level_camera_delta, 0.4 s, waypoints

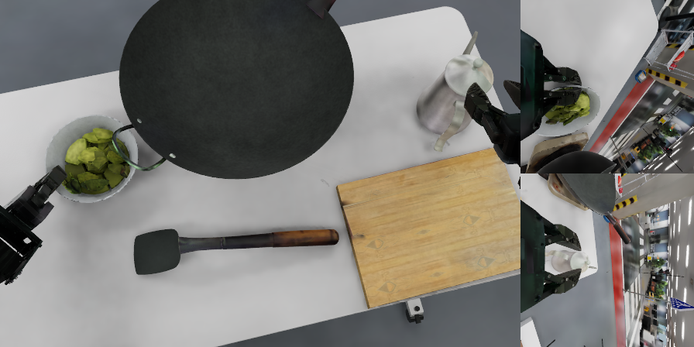R 371 768 425, -6 50 87, 100 0 7, 47. L -384 957 344, 7 66 75, 77 -51 38, 7. Camera 998, 0 94 34, 100 0 0

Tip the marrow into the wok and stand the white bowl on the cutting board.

R500500500500500500502 L497492498500500500493
